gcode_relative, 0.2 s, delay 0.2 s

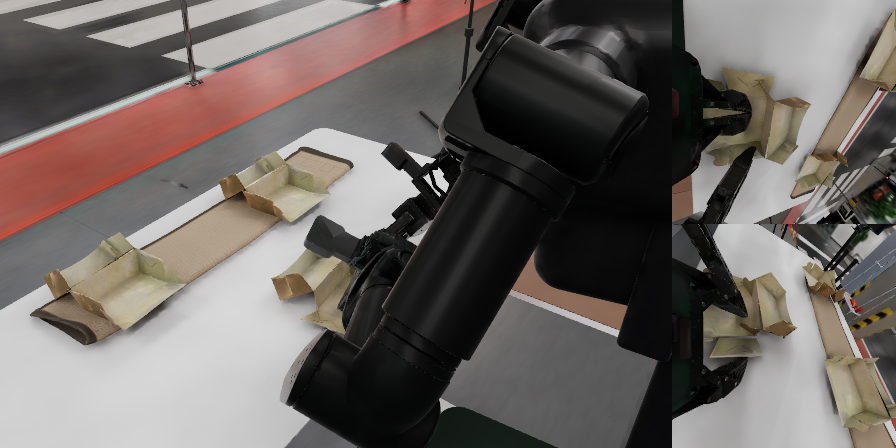R 354 -109 23, 56 38 -74, 5 -91 -42, 76. L 331 -6 19, 53 -34 -78, 5 -90 43, 0. Camera -95 757 737, 43 -73 -54, -86 -51 0

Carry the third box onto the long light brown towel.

T1 G91 G1 X-2.2 Y5.7 Z9.4 A-2.5 B-0.3 C-0.2 S48.0
